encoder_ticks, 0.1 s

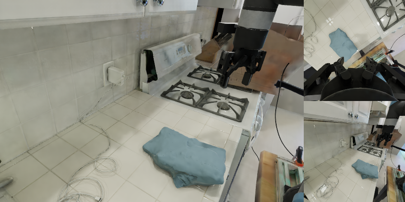R joints -202 -115 105 -80 -90 17, 337 8 305, -1 0 -100, -63 -78 0, 76. Camera 319 571 515, 39 -77 -50, -87 -49 8
-249,745,3244,1134,1023,2242,76

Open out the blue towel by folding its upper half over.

-123,809,3312,1003,1022,2210,70
